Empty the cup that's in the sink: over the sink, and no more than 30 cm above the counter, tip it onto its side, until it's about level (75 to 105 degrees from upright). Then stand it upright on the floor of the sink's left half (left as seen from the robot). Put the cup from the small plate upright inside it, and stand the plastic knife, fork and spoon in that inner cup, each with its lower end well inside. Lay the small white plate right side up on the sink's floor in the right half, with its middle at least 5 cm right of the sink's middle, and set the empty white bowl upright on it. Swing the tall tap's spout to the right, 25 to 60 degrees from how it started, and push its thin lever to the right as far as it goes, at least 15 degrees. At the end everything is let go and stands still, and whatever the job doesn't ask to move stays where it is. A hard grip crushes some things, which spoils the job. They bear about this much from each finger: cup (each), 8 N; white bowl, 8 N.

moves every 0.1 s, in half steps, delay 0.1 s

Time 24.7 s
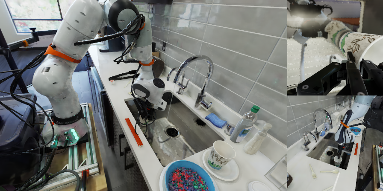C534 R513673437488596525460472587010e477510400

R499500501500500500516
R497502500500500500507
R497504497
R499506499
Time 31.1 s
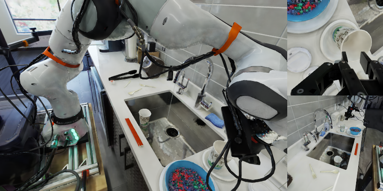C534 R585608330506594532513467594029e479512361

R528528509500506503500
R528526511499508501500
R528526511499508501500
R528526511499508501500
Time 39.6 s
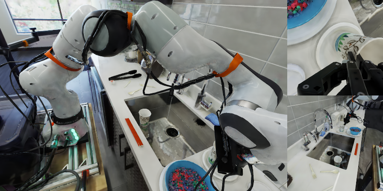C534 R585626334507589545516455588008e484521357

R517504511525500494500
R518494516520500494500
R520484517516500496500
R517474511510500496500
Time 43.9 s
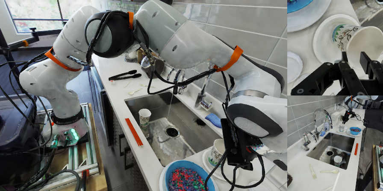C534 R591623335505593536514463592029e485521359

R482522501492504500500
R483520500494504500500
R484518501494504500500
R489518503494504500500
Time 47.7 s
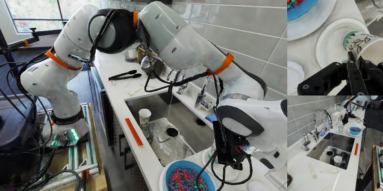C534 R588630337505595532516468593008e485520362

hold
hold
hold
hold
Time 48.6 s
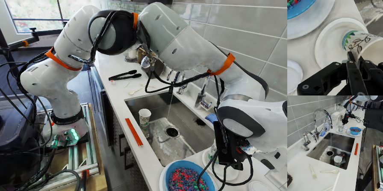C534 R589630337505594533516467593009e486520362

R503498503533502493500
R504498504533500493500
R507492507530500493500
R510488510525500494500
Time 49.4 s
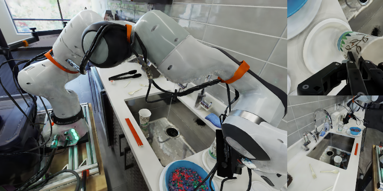C534 R589627339509582556514443581009e485525352

R503450506
R499446504
R496456504
R493468501
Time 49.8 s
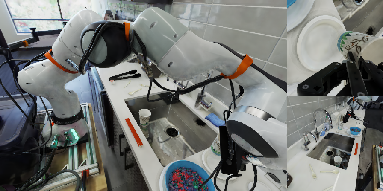C534 R590621340509581557512442581009e485524352

R492480503503506503500
R492488503501506504500
R492490503501506504500
R492490503501506504500
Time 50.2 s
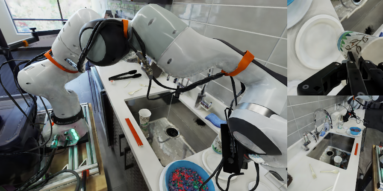C534 R590619340510581558511442580009e484523352

R492490503501506504500
R492492503
R492494503
R493498504
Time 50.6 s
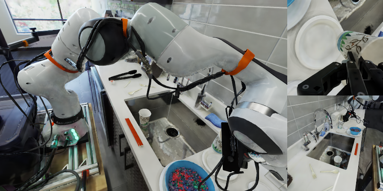C534 R590618340510581558514441580009e484523352

R494500503
R497502503
hold
hold
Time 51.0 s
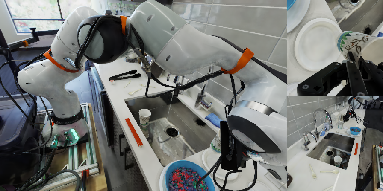C534 R589618341509581558515441580009e483522352

R504502499
R504502499
R503502497
R503502497
R503502497
R503502497
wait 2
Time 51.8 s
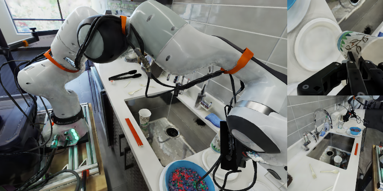C534 R589618340509581558515441580009e483521353

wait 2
R484496521
R467492544499498499500
R450490566499494499500
R436488580497492497500
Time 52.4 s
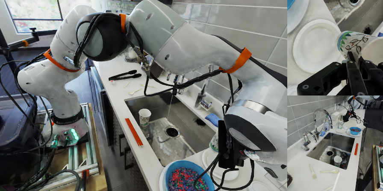C534 R588619343510581558515441580009e482519354

R427488586494490497500
R425494586494486497500
R422498583493484496500
R422504580493482496500
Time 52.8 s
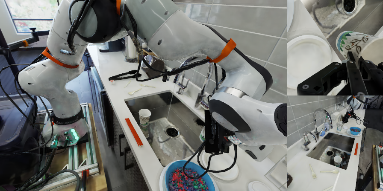C534 R580618355507582557511442581009e477510359

R440502553493486496500
R442504552492486497500
R442506552490484496500
R437508562489480494500
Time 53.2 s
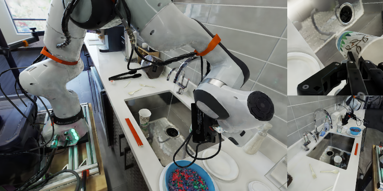C534 R571619366504583556506444583009e472504364

R450504546490484496500
R449504548490482496500
R447504549489482497500
R440506556487480496500
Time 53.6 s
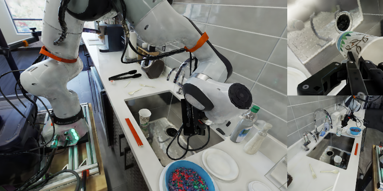C534 R564621375502584554500446584009e469499368

R453504541489482497500
R452502545489482497500
R450502546489480494500
R445506555489478494500
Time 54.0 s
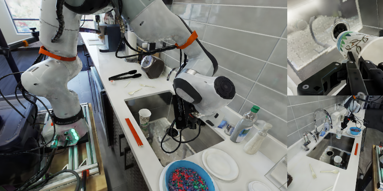C534 R557623384498586552494448585009e465496372

R456502541490482496500
R456502544489482497500
R453502546487480496500
R449504556489478494500
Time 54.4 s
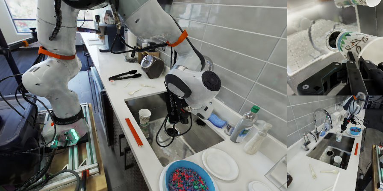C534 R549625393495587549488451586009e461493375

R462500541490482496500
R460500545490482496500
R459500546489482494500
R453502555489480494500
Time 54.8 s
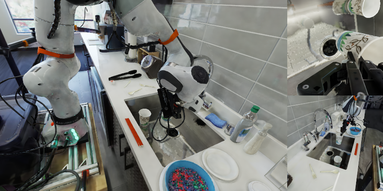C534 R542627401493589546481454587009e458491378

R466498542492482494500
R464498547490482496500
R463498548490482496500
R456502558489480494500
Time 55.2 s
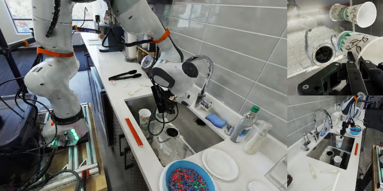C534 R536629409490590543475456587009e455490381

R469498545490484496500
R467498549490484496500
R464498552490486496500
R459500561490484496500
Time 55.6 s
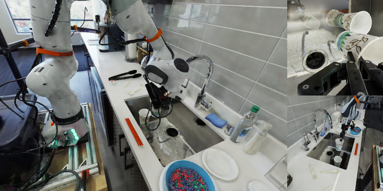C534 R528631418488592538466460585009e452489384

R471496548492488497500
R470496552492488497500
R470496552490488496500
R470498555490488496500
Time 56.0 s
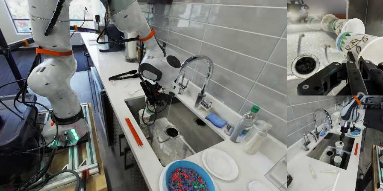C534 R521633426486593535460462584009e450488387

R473498552490488496500
R483504542492490497500
R493510530494494497500
R500512520496496499500
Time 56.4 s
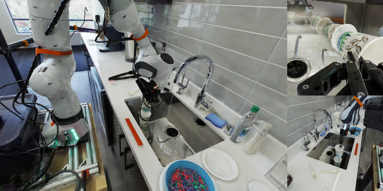C534 R515635433485594531455465583009e449488389

R507516516
R508516517496498499500
R511518520
R511518523
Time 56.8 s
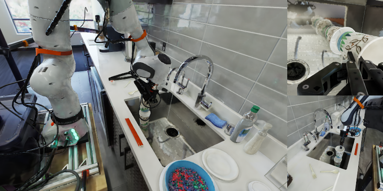C534 R512637434485594530454467582009e450488390

R511518523497498500500
R513516521
R515510518
R518504516
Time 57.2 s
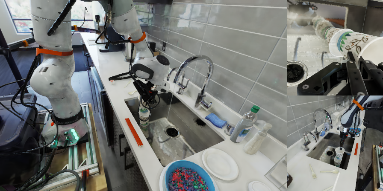C534 R511639435485595529453468582009e451489391

R521502516
R521500516
R520500514
R517500511
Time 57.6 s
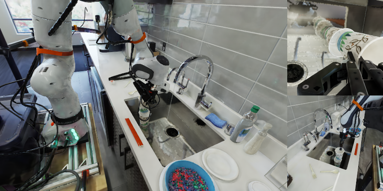C534 R511640436485595528453468582009e452489391

R511502506
R506502500
R501502496
R499500496
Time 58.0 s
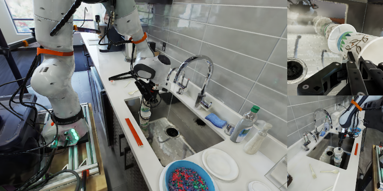C534 R514640438486595528453468582009e453490392

R497498497
R497496500
R497496500
R497496500
R499496499
R499496499
R499496499
R497496500
R497496500
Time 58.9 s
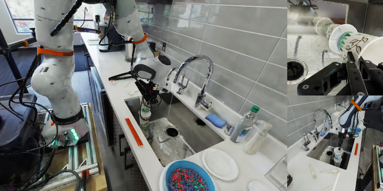C534 R514640437485595528453468582009e453490392

hold
hold
hold
hold
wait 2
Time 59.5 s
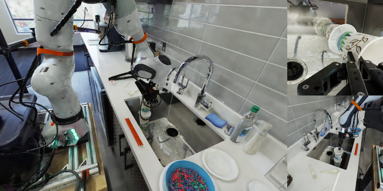C534 R514640438485595528453468582009e453490392

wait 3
R497514497501498499500
R497524497
R497540497
R499552499
R503564500
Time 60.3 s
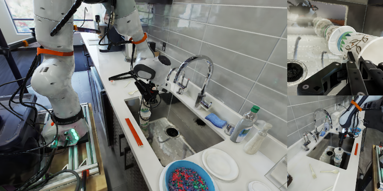C534 R513641437484595528453468582009e454490392

R506572503
R508560506
R510556510
R514550514504500496500
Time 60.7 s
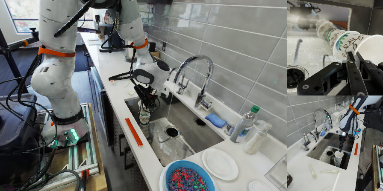C534 R512647435484595527452469582009e458493393

R515546516504500496500
R515544516504500496500
R514542514506502497500
R514540514506502497500
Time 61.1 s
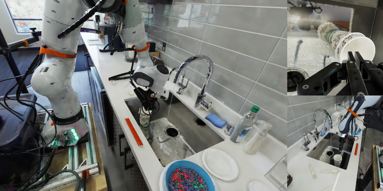C534 R512652435484595526452469582009e462495394

R514540514506502497500
R514538514504502496500
R514534514504502496500
R513528513504500496500
